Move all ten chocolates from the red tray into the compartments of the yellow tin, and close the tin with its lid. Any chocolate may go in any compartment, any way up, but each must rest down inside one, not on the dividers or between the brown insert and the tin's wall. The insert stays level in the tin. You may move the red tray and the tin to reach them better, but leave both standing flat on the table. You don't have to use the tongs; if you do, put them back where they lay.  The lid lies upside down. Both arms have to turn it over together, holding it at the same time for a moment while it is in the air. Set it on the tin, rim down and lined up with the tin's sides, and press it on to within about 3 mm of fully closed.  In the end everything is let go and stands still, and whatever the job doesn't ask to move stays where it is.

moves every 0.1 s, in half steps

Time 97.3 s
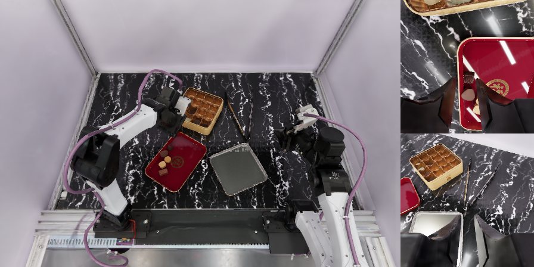C559 R564676357458524588590500543022 L471718377520591537585503448030

L500520476513512491500
L505508489511510491500
L507504493511510491500
L508504495511508491500
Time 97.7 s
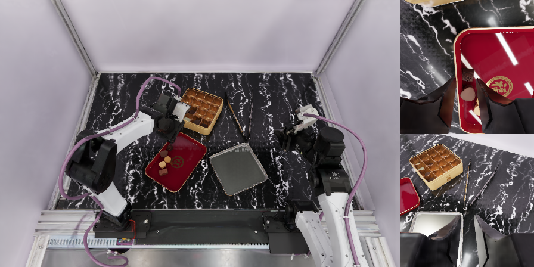C559 R564676357458524588590500543022 L470722374522590539584503445030

L503508490509508491500
L503508488507508493500
L505504493507508493500
L508506495505506493500
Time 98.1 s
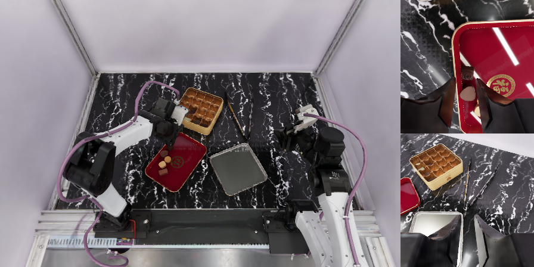C559 R564676357458524588590500543022 L469724372523589539583503444030

L508508495503506494500
L508512495502506496500
L508510495502506496500
L508510495502504496500
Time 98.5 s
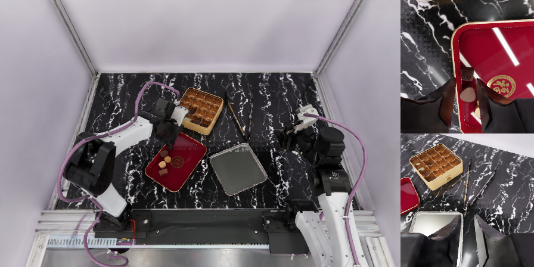C559 R564676357458524588590500543022 L469724372523589539583503444030

L508510495500504496500
L505510493500504496500
L505510493500504496500
L505510493500504496500
L505508493
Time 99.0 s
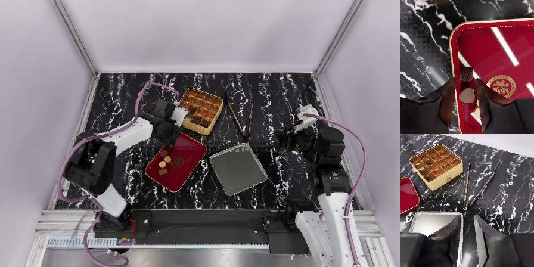C559 R564676357458524588590500543022 L469725371524589539582502443030

L506504497
L504500502
L504498502
hold
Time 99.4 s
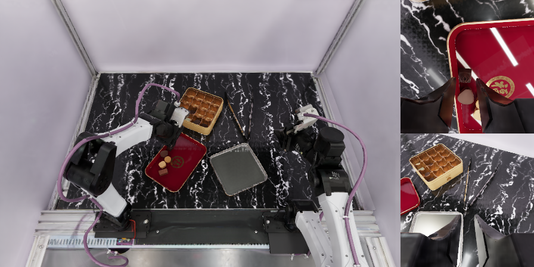C559 R564676357458524588590500543022 L470725371526589539582502443030

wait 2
L498498500
L496498500
L496510496496500502500
L495522494492500505500
L493530493490500505500
L493536491488500505500
L493536491488498505500
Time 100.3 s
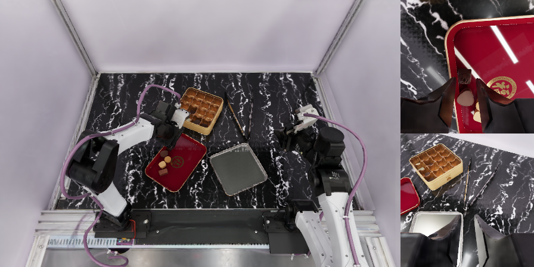C559 R564676357458524588590500543022 L470728371524590536581501442030

L495526492492498505500
L495524494492498505500
L495524494492498505500
L495526494490498505500
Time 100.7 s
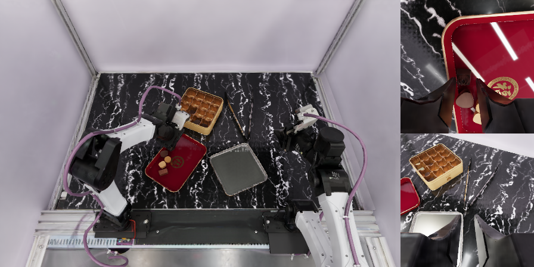C559 R564676357458524588590500543022 L469731370523591534581501442030

L493526495490498505500
L496520496494498503500
L498512496
L498508498
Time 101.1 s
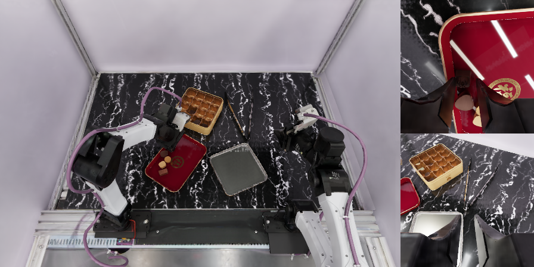C559 R564676357458524588590500543022 L469732370522592532581500442030

L498508498
L498508498
L498508498
L498508498
L498508498
L498504498
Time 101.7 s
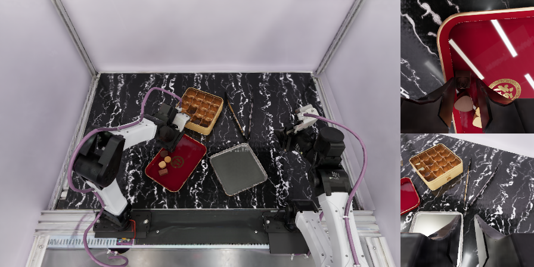C559 R564676357458524588590500543022 L469733369522592531581500442030

hold
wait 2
L498500500498500502494
L496500500498500502494
L498500500498500502488
